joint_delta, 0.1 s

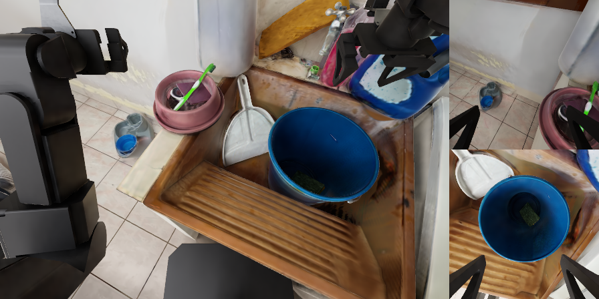R joints -89 49 93 -116 -94 -68 79, 523 -237 475, 8 -1 -100, -3 -100 1, 85. L joints 20 -15 3 121 14 5 -78, 583 272 500, 88 0 -48, 0 -100 -1, 99. Torso joints 14. Base. Camera 216 24 742, 49 0 -87, 0 -100 0

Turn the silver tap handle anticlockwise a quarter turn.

R455453500545495426532501 L500500500500500500500499 B500500500
